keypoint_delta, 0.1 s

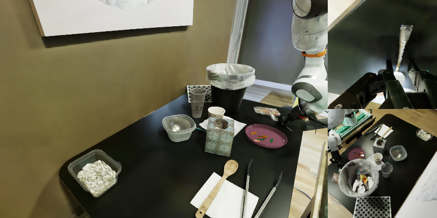R 657 530 805, -10 81 58, -99 0 -16, 25. Camera 545, -2 46 89, 100 3 0

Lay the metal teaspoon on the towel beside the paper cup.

R502506504493498501502498501
